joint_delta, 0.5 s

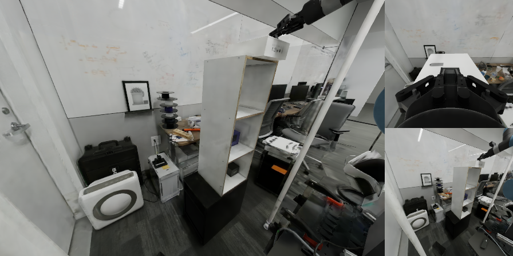R joints -228 -89 94 27 46 157, 558 -168 396, 93 0 -37, 0 -100 0, 24. Camera 168 511 216, 78 -48 -40, -52 -85 2

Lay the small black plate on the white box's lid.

R506507494496505504476
